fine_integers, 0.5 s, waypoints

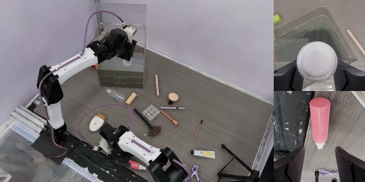R 70 -71 73, 0 0 -100, 97 24 0, 51. L 478 188 258, 83 0 -56, -2 -100 -3, 42. Camera -231 -288 1215, 47 28 -84, 51 -86 0
7040,-7061,7316,19339,24721,31,5089,47806,18771,25762,-27608,550,-14598,4237

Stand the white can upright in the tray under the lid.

7036,-7082,7329,19337,24719,17,5158,52554,18653,23175,-27361,757,-15762,2175
